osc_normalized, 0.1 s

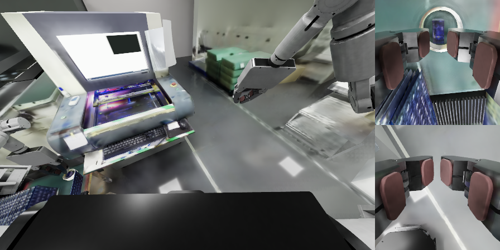R 592 -324 552, 46 -5 -88, -12 -99 -1, 23. L 342 934 76, -10 -1 -99, 25 -97 -2, 36. Base. Camera 59 -2 921, 67 -2 -74, -1 -100 1

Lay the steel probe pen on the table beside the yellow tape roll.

[0.000, 0.000, 0.000, 0.000, 0.000, 0.000, 0.55, -0.018, -0.037, 0.082, -0.017, 0.004, 0.002, 0.29, 0.000, 0.000, -0.002]
